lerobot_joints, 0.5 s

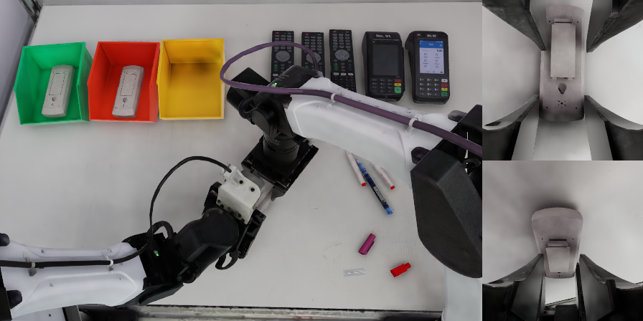R joints 44 119 90 -62 0 80, 255 -13 41, 0 0 -100, -59 -81 0, 41. L joints -63 89 23 28 -23 -16, 202 31 20, 68 -48 -56, -58 -82 0, 49. Camera 1 3 703, 42 4 -91, 2 -100 -4
{"right_j1.pos": 43.9, "right_j2.pos": 119.0, "right_j3.pos": 90.2, "right_j4.pos": -61.6, "right_j5.pos": -0.1, "right_j6.pos": 80.0, "right_grip.pos": 47, "left_j1.pos": -63.0, "left_j2.pos": 88.8, "left_j3.pos": 23.1, "left_j4.pos": 27.8, "left_j5.pos": -22.8, "left_j6.pos": -16.1, "left_grip.pos": 57}

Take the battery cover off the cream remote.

{"right_j1.pos": 44.5, "right_j2.pos": 119.7, "right_j3.pos": 89.9, "right_j4.pos": -60.7, "right_j5.pos": 1.2, "right_j6.pos": 81.0, "right_grip.pos": 42, "left_j1.pos": -63.1, "left_j2.pos": 88.7, "left_j3.pos": 23.5, "left_j4.pos": 26.3, "left_j5.pos": -23.0, "left_j6.pos": -16.1, "left_grip.pos": 35}
